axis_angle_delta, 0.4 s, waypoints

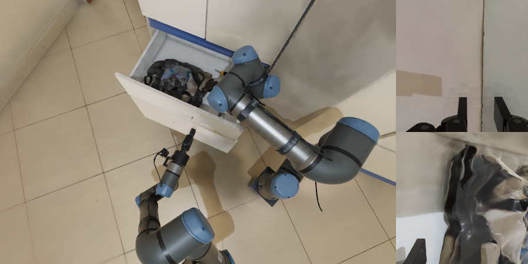R 535 -329 430, 63 30 -72, 65 31 70, 88. L 489 -180 321, 34 -94 -1, 0 0 100, 25. Camera 293 -14 1269, 18 -19 -97, -71 -70 0

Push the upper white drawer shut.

right position: -2.5 -0.5 12.2; rotation: 0.22 0.92 0.32 0.2
left position: 0.0 0.0 0.0; gripper: 2.4
